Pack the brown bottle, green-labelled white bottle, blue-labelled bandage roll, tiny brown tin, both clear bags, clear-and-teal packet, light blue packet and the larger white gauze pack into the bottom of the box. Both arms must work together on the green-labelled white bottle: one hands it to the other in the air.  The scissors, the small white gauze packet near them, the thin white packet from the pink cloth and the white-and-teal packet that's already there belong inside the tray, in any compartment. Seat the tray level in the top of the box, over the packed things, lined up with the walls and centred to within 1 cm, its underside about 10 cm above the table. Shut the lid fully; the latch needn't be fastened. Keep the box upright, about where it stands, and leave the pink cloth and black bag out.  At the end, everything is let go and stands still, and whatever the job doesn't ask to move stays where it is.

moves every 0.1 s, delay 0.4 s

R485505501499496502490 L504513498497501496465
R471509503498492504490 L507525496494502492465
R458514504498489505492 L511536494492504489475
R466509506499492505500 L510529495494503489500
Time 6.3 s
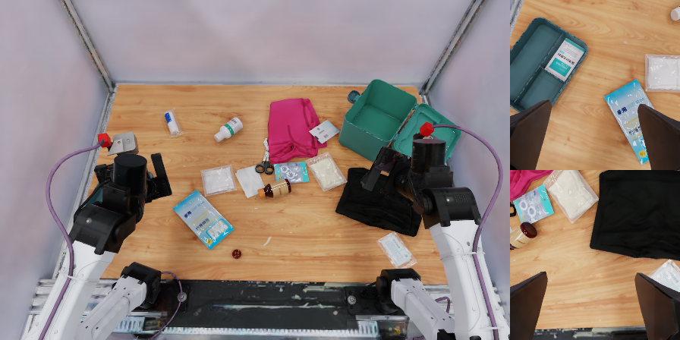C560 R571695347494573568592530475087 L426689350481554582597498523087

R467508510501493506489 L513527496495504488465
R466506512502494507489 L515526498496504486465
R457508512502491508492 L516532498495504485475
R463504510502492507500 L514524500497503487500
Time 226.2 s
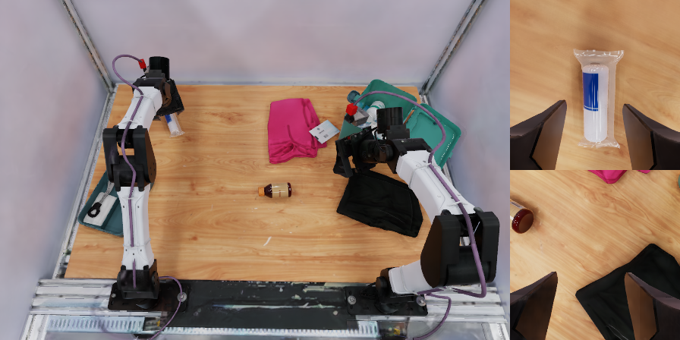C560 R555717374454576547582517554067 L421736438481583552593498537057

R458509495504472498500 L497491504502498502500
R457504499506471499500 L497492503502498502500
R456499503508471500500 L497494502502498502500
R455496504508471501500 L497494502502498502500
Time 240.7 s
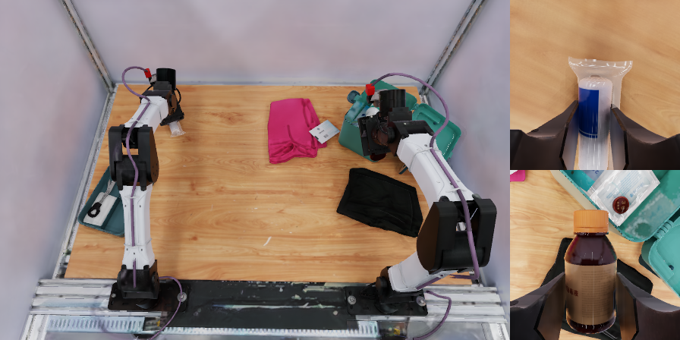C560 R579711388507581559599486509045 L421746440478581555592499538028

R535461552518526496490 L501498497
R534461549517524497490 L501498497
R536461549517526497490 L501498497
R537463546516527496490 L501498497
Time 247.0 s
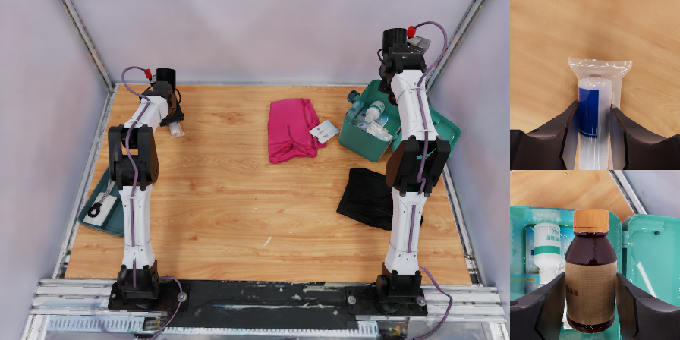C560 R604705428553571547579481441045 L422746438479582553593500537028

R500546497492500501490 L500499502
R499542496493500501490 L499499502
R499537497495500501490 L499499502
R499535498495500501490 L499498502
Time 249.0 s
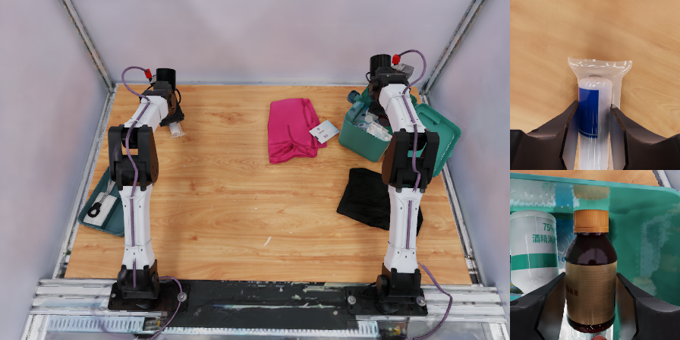C560 R605732429553576538578475442045 L422746438479582553593500537028

R498517491494499501500
R498517491494499501500
R498517491494499501500
R498517491494499501500
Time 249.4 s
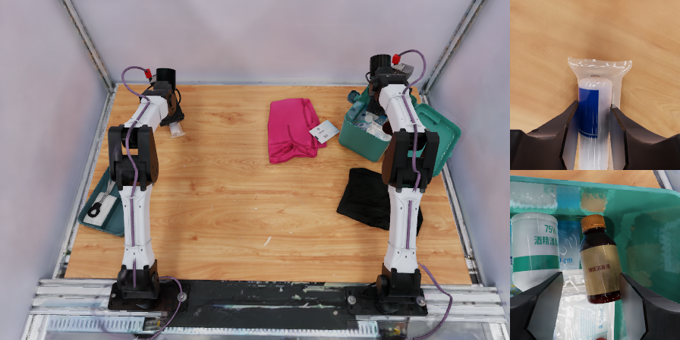C560 R605732429552576539578476442055 L422746438479582553593500537028

R498517491494499501500
R498517491494499501500
R498516492494499501500
R498513493495499501500
R498511494496499501500
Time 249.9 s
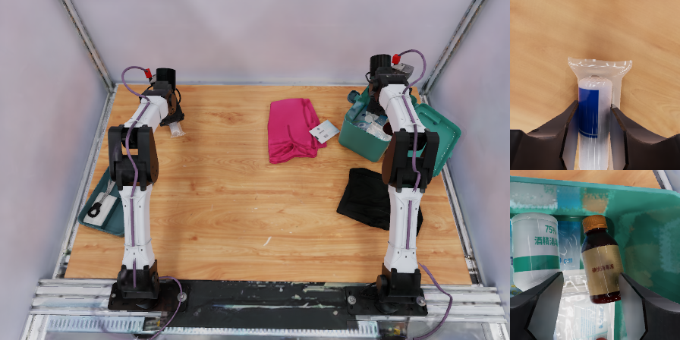C560 R605732429552576539578476442055 L422746439479582554593499537028

R498511494496499501500
R498511494496499501500
R497510494496499502500
R497510495496499502500
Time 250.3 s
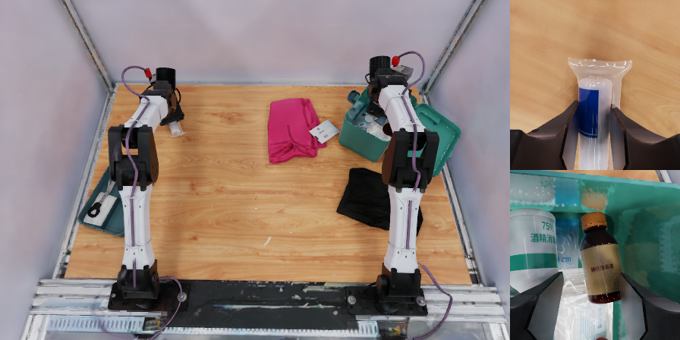C560 R605733428553576538578475442055 L422746439479581554593499537028

R497509495496499502500
R497509495496499502500
R497509495496499502500
R496509495496499502500
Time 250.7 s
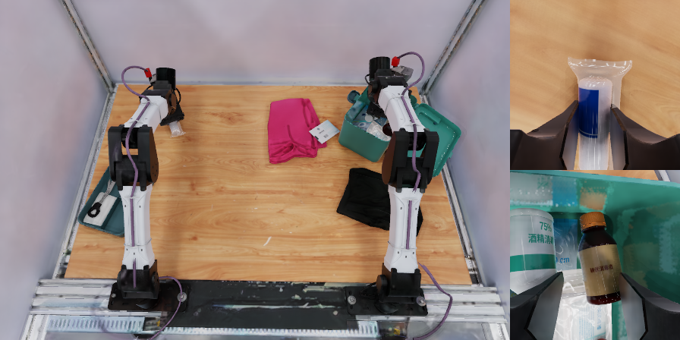C560 R605734428553576538577474442055 L422746439479581554593499538028

R497509495496499502500
R497509495496499502500
R497509495496499502500
R497509495496499502500
R497509495496499502500
R497509495496499502500
R497509495496499502500
R497508495497499502500
R497508496497499502500
R497507497497499501500
R497507496497499501500
R497507497497499501500
R497506497
R496484497502499501500 L503482497500501497490
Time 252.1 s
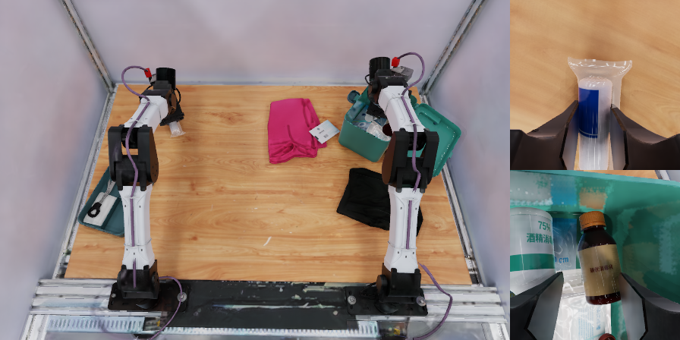C560 R605734428553576537577474442055 L422746439478581554593499538028

R496462497507499501500 L506463495500502493490
R492445495510498502500 L516453489501504488490
R488429492513498503500 L527446482502506482490
R481419493517497506500 L535450475502507477490
R486425500518499504500 L528468477500506481490
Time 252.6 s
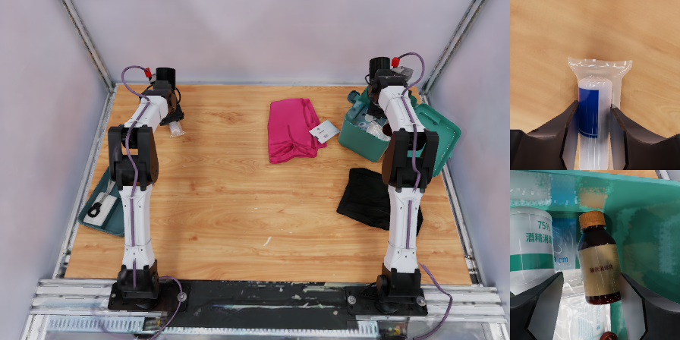C560 R605734428553576537577474442055 L422745439479581554593499538028

R483425501520499505500 L531485472497507479490
R486440503517500504500 L525503474494505483490
R478446498516499507500 L531504469494507480490
R471445495517498510500 L535492469497507477490
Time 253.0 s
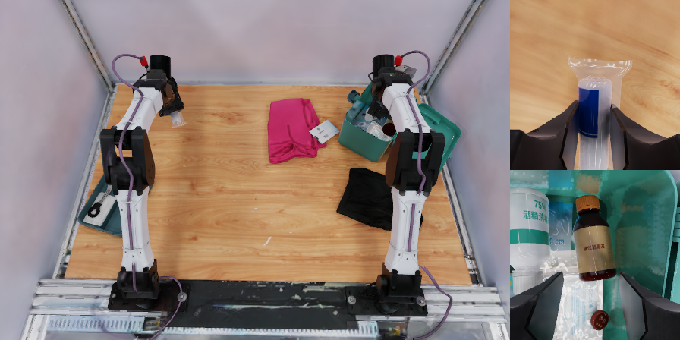C560 R603727424549578538580478444055 L427729438491580560593486533028

R473447495516498509500 L531486474499506480490
R466443494518497513500 L535475478502507478490
R461444494519497516500 L539472480503508476490
R466452494517497514500 L534482480502507479490
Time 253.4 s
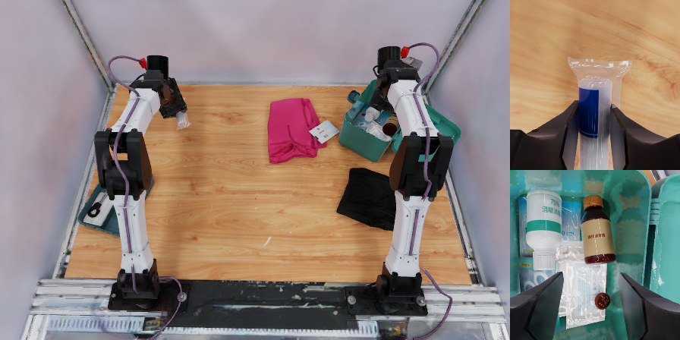C560 R600719422544579544581487443055 L434728432504582558592474530028

R461454495517497516500 L537483476501508478490
R457455495518496518500 L539482476501508476490
R461459496517497517500 L536483478500508478490
R458456496518496519505 L538479477501509477490
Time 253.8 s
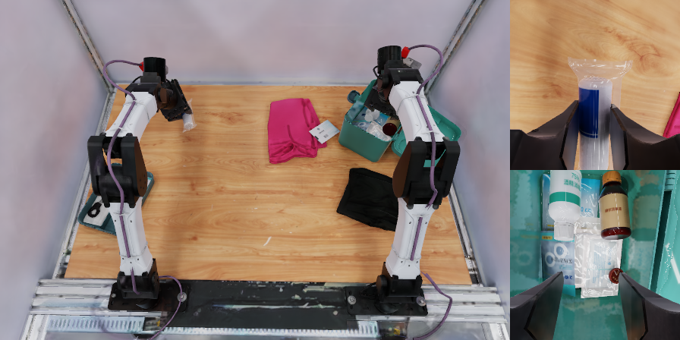C560 R591713418533581548583499444055 L441721427520579558588459525028

R455452498520496520500 L540476476502509476490
R460454499520496518500 L537481475501509478490
R457453498520496519500 L540478474501510477490
R454452498521496521500 L541475475502510475490
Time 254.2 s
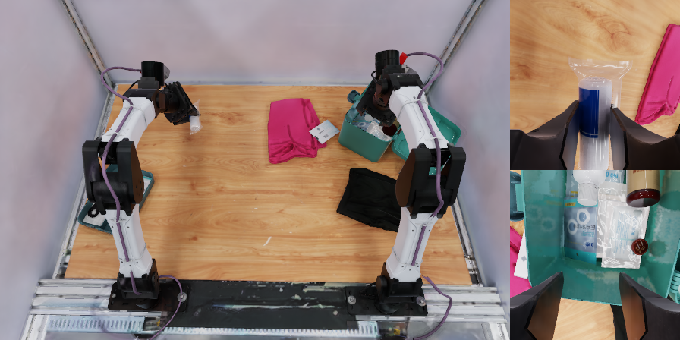C560 R581712412519585549583513446055 L448717422535573558580445522028

R460455500520497518500 L536479476501509478490
R457454498521496519500 L538477473501510477490
R454452498522496521500 L540474473502510476490
R460454500521497519500 L535478475502510478490
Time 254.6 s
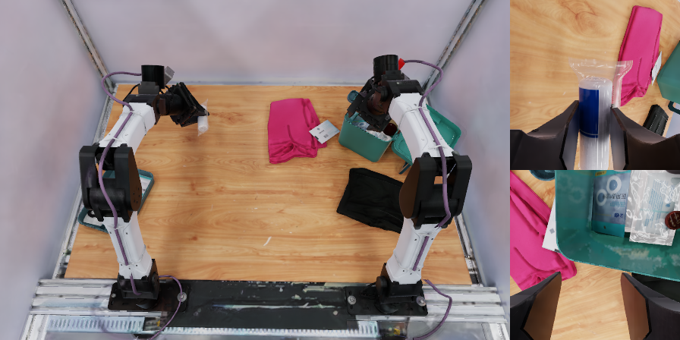C560 R570709407501584554580532449059 L458711417551564558569430516028

R457452499522497520500 L536475473502510477490
R455450499523497521500 L537473473503511476490
R460453499522497519500 L532477474502510478490
R457451497523497521500 L535474472502511477490
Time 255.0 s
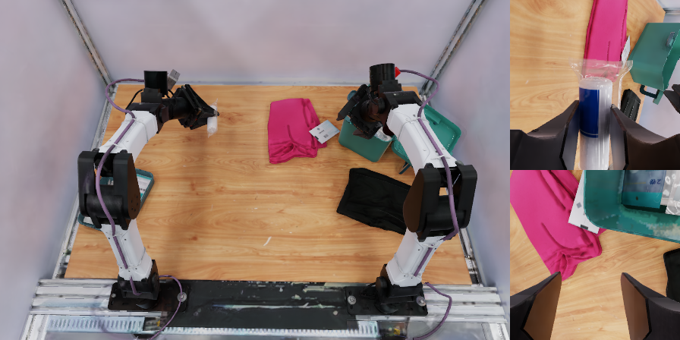C560 R560708402488581557575545451059 L466707412562554556558420513028

R455448498524497522500 L536471472502511476490
R462451499523498520500 L530475474502510479490
R458448497524497521500 L532473471502511478490
R456446497525497523500 L533471470503511477490
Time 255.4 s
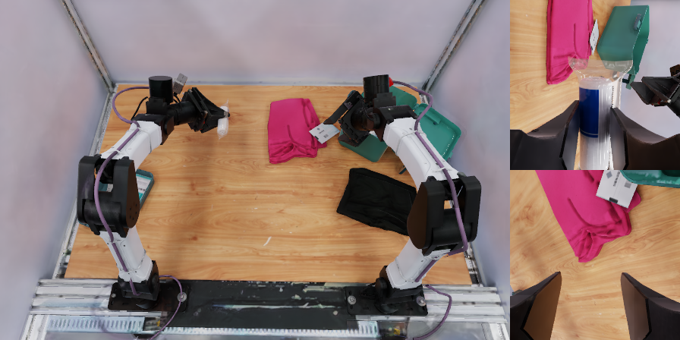C560 R550706398475575561567559455059 L475702407573541554543410509028

R462448498524498520500 L528475472503510480490
R458446496525498522500 L530473470503511479490
R457443495526498524500 L531470470504511478490
R464445496524499522500 L525476473503509481490
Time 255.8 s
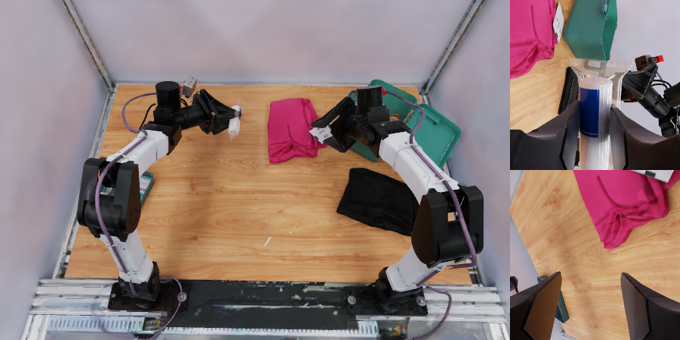C560 R539705394463566566557572460059 L484696403582526551527404506028

R461443493525498524500 L516485478502508487490
R460439493526499526500 L506495485500506493490
R466441493525499523500 L500504490499504497490
R464440491525499524500 L498510492497504499490
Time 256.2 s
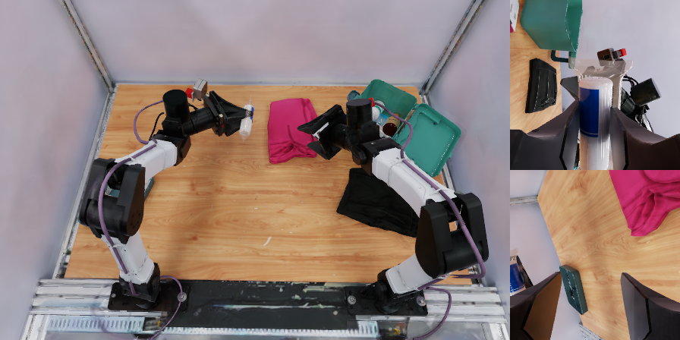C560 R528704390453554569545582466059 L493688397588508547508400501028

R469436494526501524500 L498512492497503500490
R470439493525502524500 L498513492497503500490
R479444496522502520500 L498514492497504500490
R484446498520503518500 L498514492497503500490
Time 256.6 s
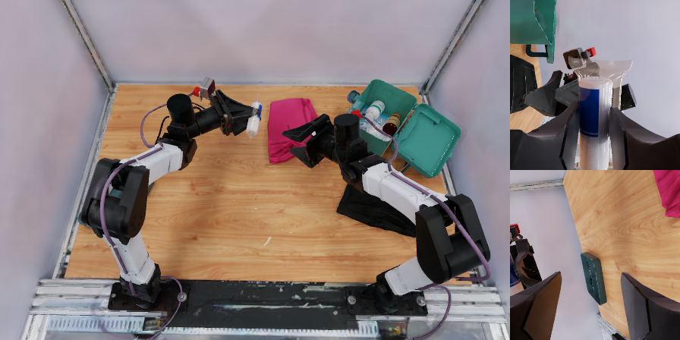C560 R516702386442540571531592474059 L497683394590498544499400498028

R488452500519503517500 L498515492497503501490
R488457497517503515500 L498516492496503501490
R487461495516502514500 L498516492496503501490
R490460496515502513500 L498515492496503501490
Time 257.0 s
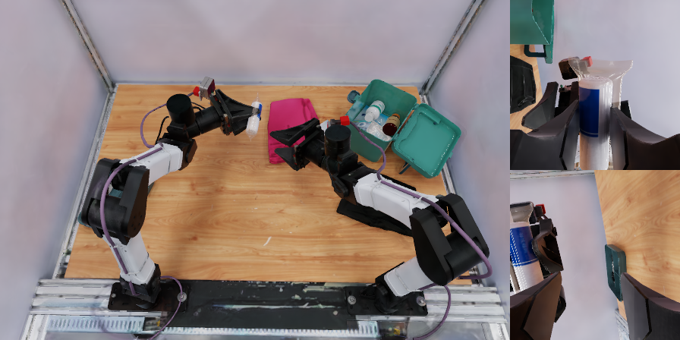C560 R508697383437526573519597482059 L497682394590498544499400497028

R492459497515503513500 L498515492496503501490
R493460496515503513500 L499515492497503501490
R493462495514503513500 L498515492496503501490
R495463495514502512500 L498515492497503501490
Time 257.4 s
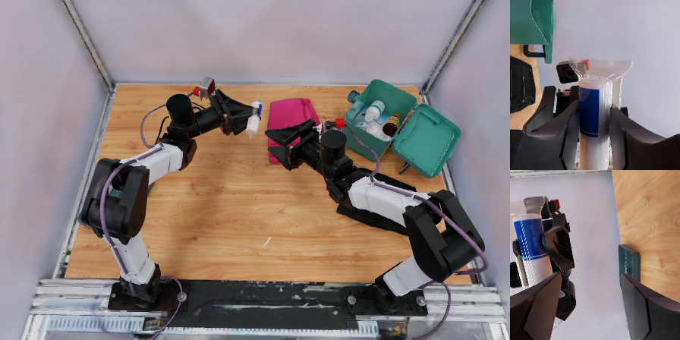C560 R504695382435518574512598487059 L497682394590497544499400497028

R498463497513502511500 L498515492496503501490
R501463498513503509500 L498515492496503501490
R502464498512503508500 L498515492497503501490
R502465497512503508500 L498515493497503501490
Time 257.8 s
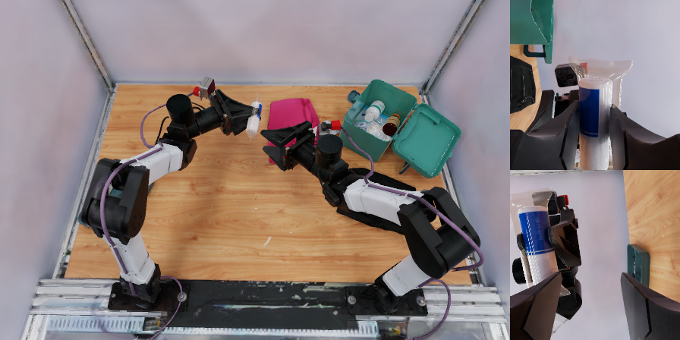C560 R501694382435512575507599490059 L497682394590498544499400497028

R501466497511502508500 L498515492497503501490
R501466497511502508500 L498515493497503501490
R501467496511502507500 L498515492497503501490
R501467496511502507500 L499515492497503501490
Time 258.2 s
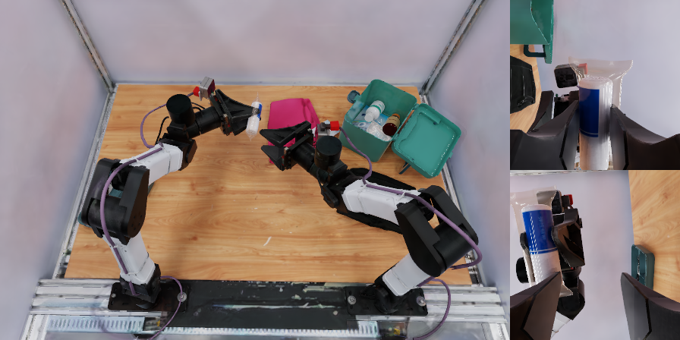C560 R500693382435510575505599491059 L497682394590498544499400497028

R501467496511502507500 L499515492497503501490
R501467497511502507500 L498515493497503501490
R501467497511502507500 L498515493497503501490
R501467497511502507500 L498515492497503501490
R501467497511502507500 L498515492497503501490
R501467497511502507500 L499515492497503501490
R502468497511502507500 L498515492497503501490
R502471497510501506500 L498515493497503501490
R503475497508501505500 L499515493497503501490
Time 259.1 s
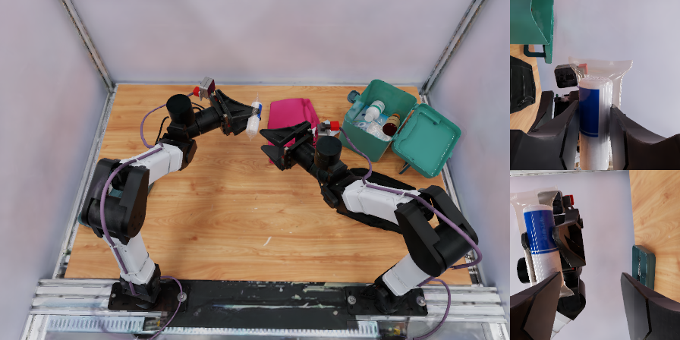C560 R500693382435509575504600491059 L497682394590498544499400497028

R503477497507501504500 L499515493497503501490
R502479497507500504500 L498515493497503501490
R502479497506500504500 L498515493497503501490
R502481497506500504500 L498515493497503501490
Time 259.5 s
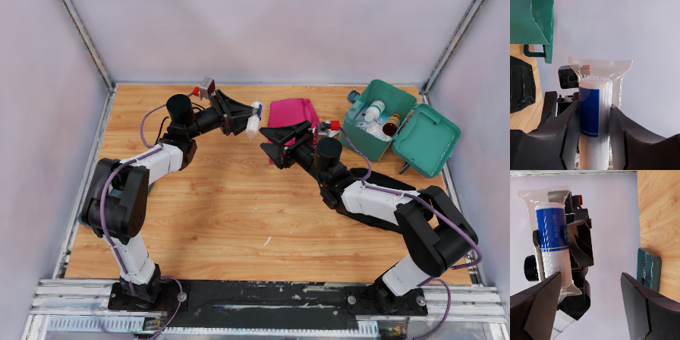C560 R500691382436505576502600495059 L497682394590498544499400497028

R502482497506500503500 L498515493497503501490
R502482497506500503500 L499515493497503501490
R502482497506500503500 L499513493497503501490
R502482497506500503500 L499509496498503501490
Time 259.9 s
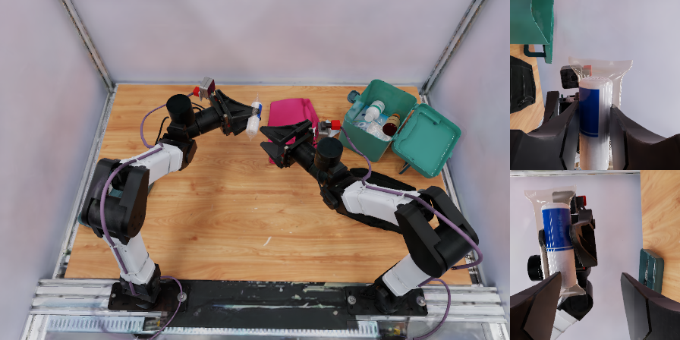C560 R500690382436504577501600496059 L497682394590498544499400497028

R502482497506500503500 L499507497
R502482497506500503500 L499506498
R502481497506500503500 L498506499
R501483498505500503500 L498506499
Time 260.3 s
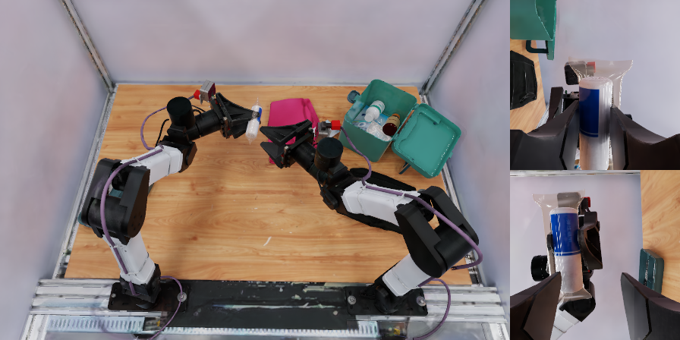C560 R500690382436504577501600496059 L497684393591499542499400499028

R501487498504500502500 L498506499
R500493499 L499506499
R500495500 L499506499
R500495500 L499506499
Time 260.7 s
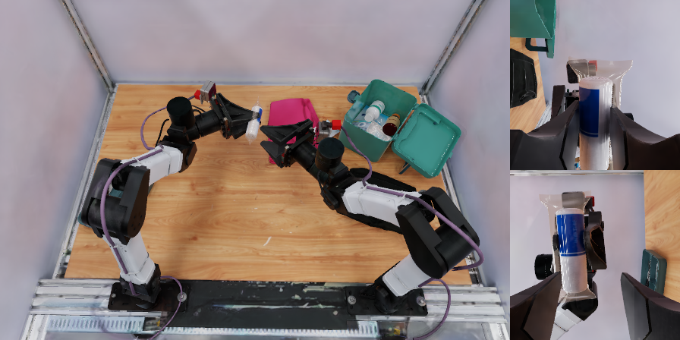C560 R500688381436501577500600498059 L497684392591499542499400499028

R500495500 L499506499
R500495500 L499506499
R492494501 L499506500
R486493502 L499506500
R485492502 L499506500
R484492506 L500506500
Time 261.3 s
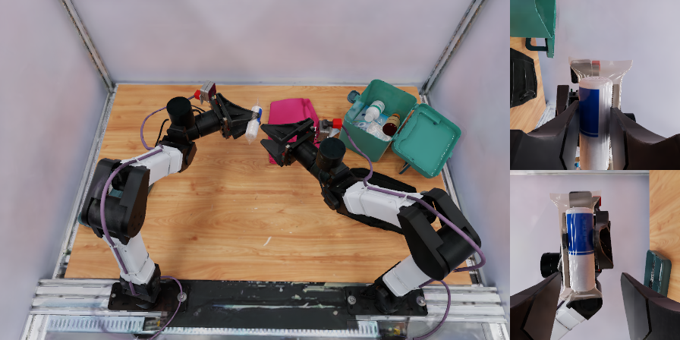C560 R501686381436500577499600499059 L497684392591499541499400499028

R485493510 L500506500
R485497511 L500505501
R487499509 L500505501
R488500508 L500506500
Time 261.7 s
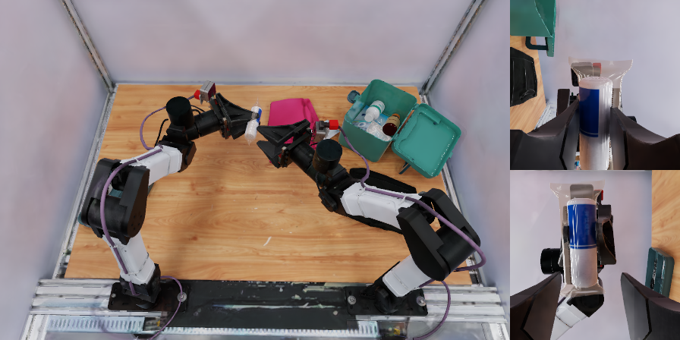C560 R498685380435499576498600500059 L497684392591499541499400499028

R488499509 L500505501
R487499509 L500505501
R487500509 L500505501
R491502508 L500505501
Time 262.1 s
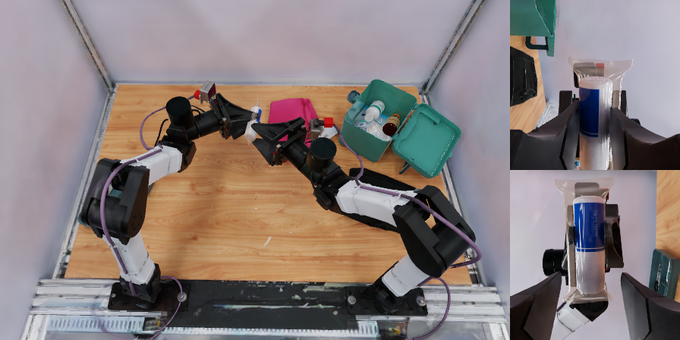C560 R494684380435498576497600501059 L497684392591499541499400499028

R494503508 L500505501
R495503507 L500505501
R495502507 L500505501
R495503507 L500503500
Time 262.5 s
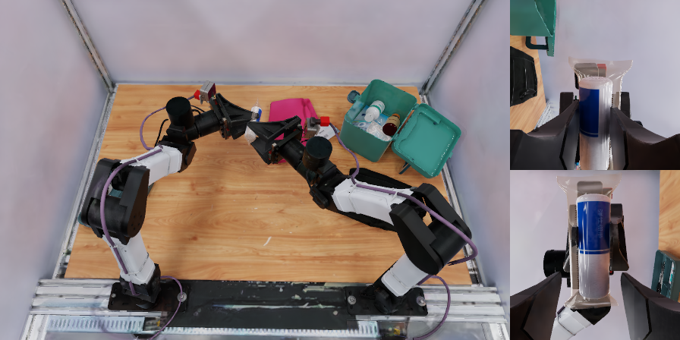C560 R492683381436497576497600502059 L497684392591499541499400499028

R495502507
R495502507499500499460
R495503507499500499460
R495502507499500499460
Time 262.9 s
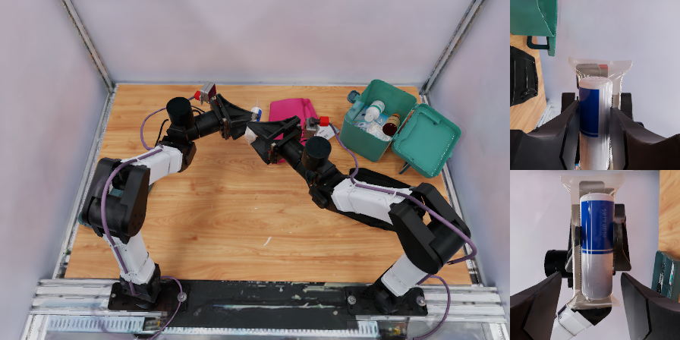C560 R492683381436497577497600502059 L497685392591499541499400500028

R496496506501500501473
R496496506501500501473
R496496506501500501473
R496496506
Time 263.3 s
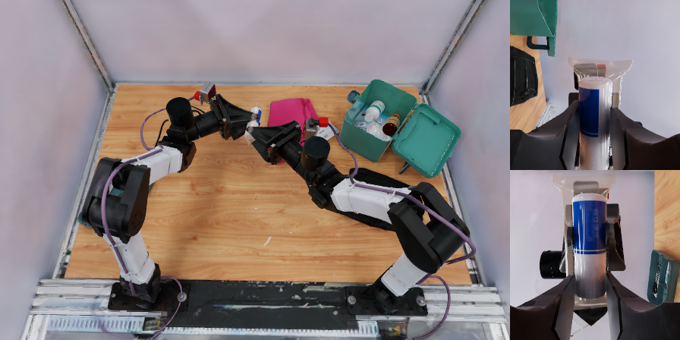C560 R492685381436499577499600500028 L496686392591499541499400500028

R496496506
R496496506
R497495505 L502500498
R499495503 L502500498
R500495502 L503500498
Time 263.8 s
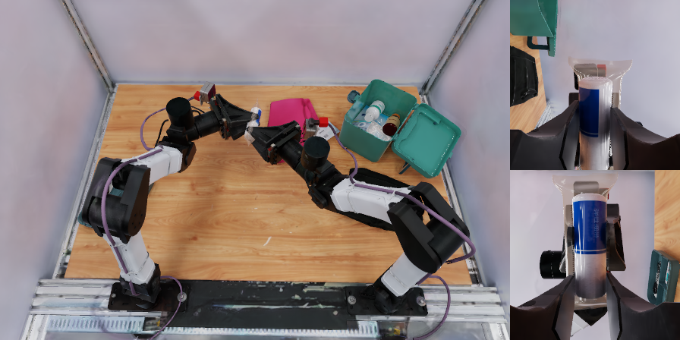C560 R492685381436499577499600500028 L496686393591499541499400500028

R500495502 L503500498
R500495502 L503500498
R500495502 L503500498
R500495502 L503500498
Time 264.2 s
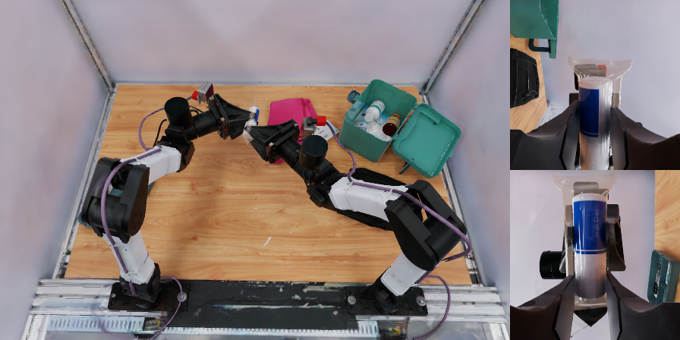C560 R491685382435499576499600500028 L495686393591500542499400500028

R500495502 L503500498
R500495502 L503500498
R500496502 L503500498
R500496501 L503500497
R501496501 L503500497
R501496501 L503500496
R501496501 L503500496500501500526
R501496501 L503500496500501500526
R501496501 L503500496500501500524
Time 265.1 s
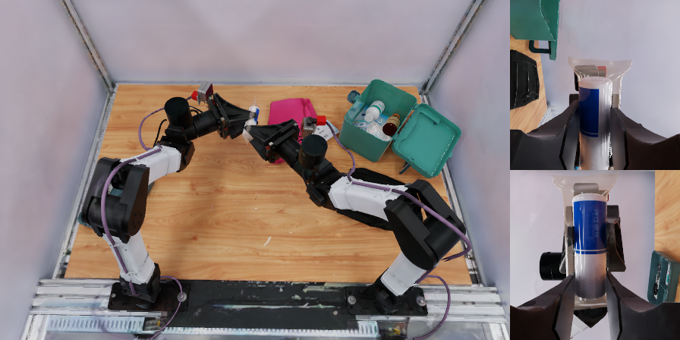C560 R490685383435499576499600500028 L495686394590500543499400500028

R501502499
R501505498 L496498502
R501505498 L496498502
R501505498 L497498501
R501505498 L498498500
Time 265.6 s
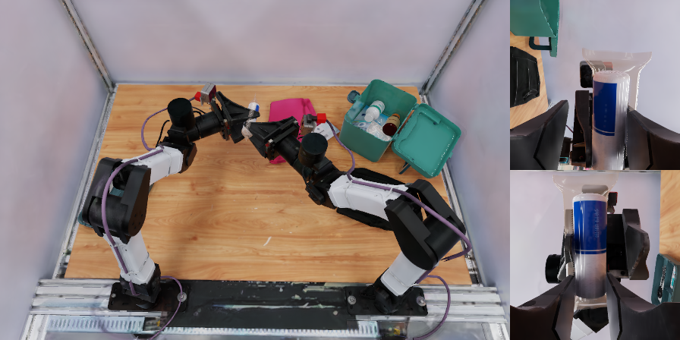C560 R490683383436497577497600502028 L497686392591500541500400500053

R501505498 L498498500
R501505498 L498498500
R501505498 L498498500
R501505498 L484498503
R501505498 L469498505
R501505498 L470498505
R501505498 L463501504500499502500
R501503498 L462502500501500504500
R501504498 L469501497502502505500
R513506497499500498490 L466503492504502509493
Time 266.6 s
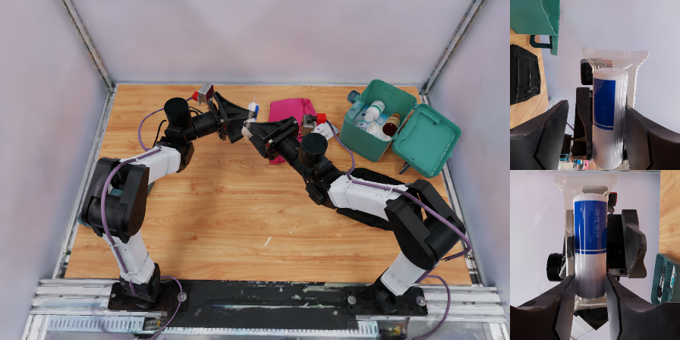C560 R490683383436497577497600502028 L493687393591500541500400500053

R526507496498500497490 L466507487505503514493
R529507494498500497490 L469508485505504514494
R536504500497501493490 L466513484505504517493
R535505503494500488490 L465517483505504519493
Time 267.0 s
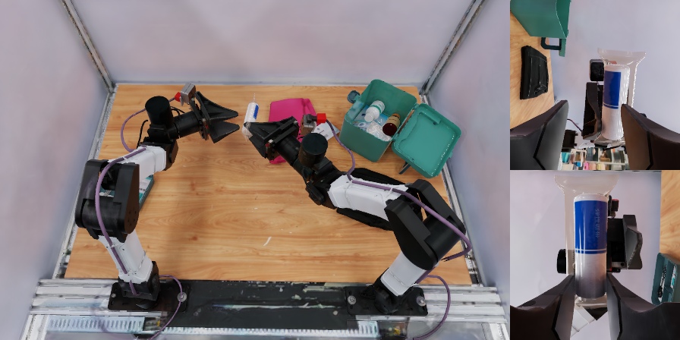C560 R490683383436496577497600502028 L482689395591504542503400502052

R531512503492499485490 L468515484504504518495
R533520506489500480490 L465512484506505519493
R532522508488500478490 L464511482506506520494
R528518507489499479490 L467510482506506519500
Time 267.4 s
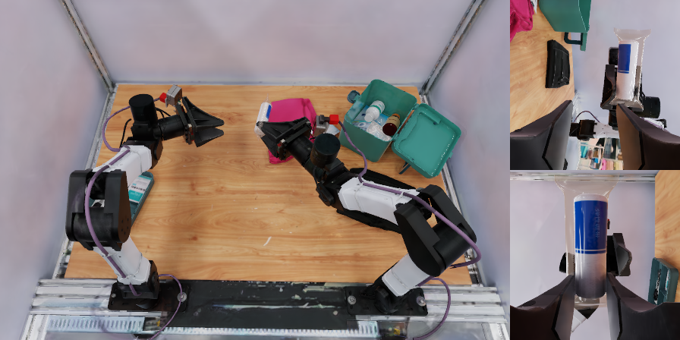C560 R499683384439498579498600501028 L472693391590515541517401499042

R531514508490499479490 L465513480505506519494
R533514507489499479490 L463516478505505520494
R531514505490499480490 L465514482505504520495
R533514505489499479490 L462515483505503521493
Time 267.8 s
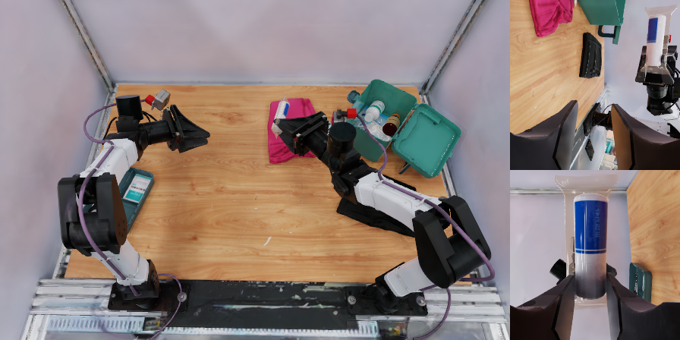C560 R511686388443513581512599493028 L461699388587530540535406496034

R534516504488499479490 L461515483505504522493
R532514504488499480490 L463513485505504521495
R534517506488499479490 L460514485505504522500
R535524506486499478490 L459514484505504522500
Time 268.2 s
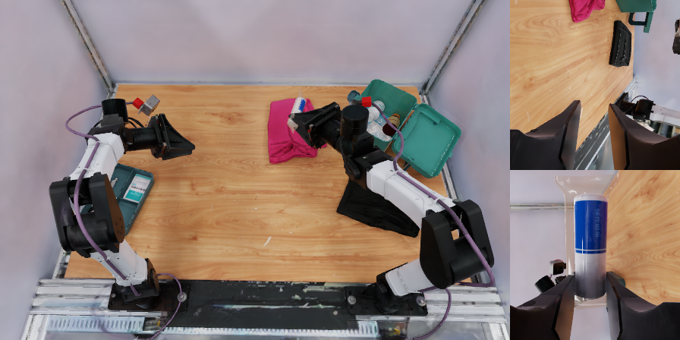C560 R522689394450528582527595484028 L450705382582543538549413491028

R533528505485499479490 L461512486505504521500
R535528504484500479490 L459512485505503522500
R537526504485501479490 L458512485505504523500
R535522504486501480490 L461511485505503521500
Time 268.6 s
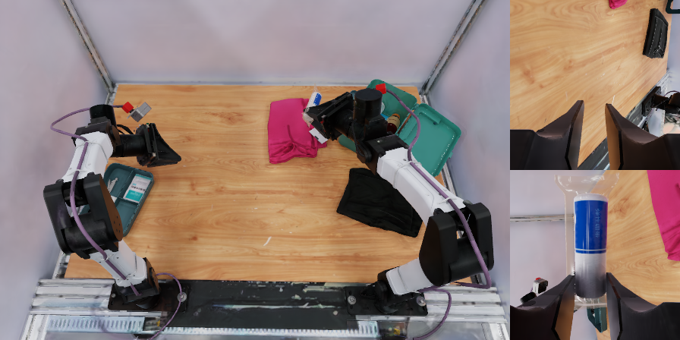C560 R532688398458540581541588477028 L440711378574556537564424487022

R539522505486502479490 L460514483504503521500
R541522505485503478490 L459518481502503522500
R538521503486503479490 L462518481501503520500
R540521503486503478490 L460519480501503521500
